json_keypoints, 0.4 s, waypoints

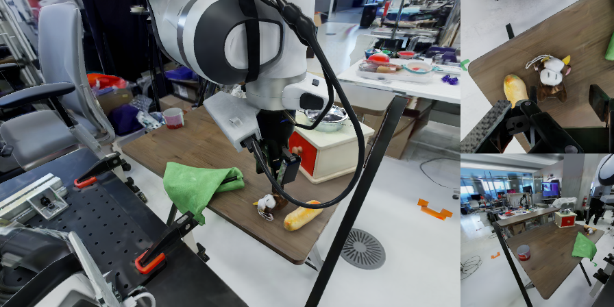R 541 -134 84, 0 0 -100, 35 94 0, 59. Camera 256 -353 408, 53 61 -59, 73 -68 -6
{"arm": {"points": [541.2, -134.8, 204.1, 527.3, -171.2, 84.0, 554.9, -97.3, 84.3]}}

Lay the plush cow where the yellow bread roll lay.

{"arm": {"points": [545.7, -138.5, 141.5, 533.1, -173.9, 21.7, 558.8, -104.8, 21.2]}}
